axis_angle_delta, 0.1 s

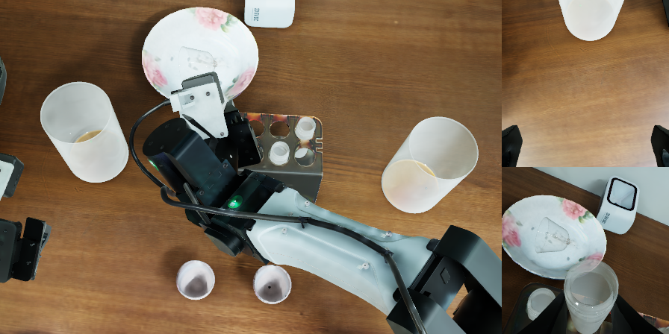R 369 19 171, 89 -2 -45, 13 -94 30, 29. L 193 269 195, 48 -11 -87, -23 -97 0, 87. Camera 4 3 856, 38 -4 -92, 1 -100 4

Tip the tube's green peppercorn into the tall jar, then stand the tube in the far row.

right position: 0.1 -0.2 -1.0; rotation: 0.15 0.93 0.33 1.5; gripper: 2.4
left position: 0.0 0.0 0.0; gripper: 8.8
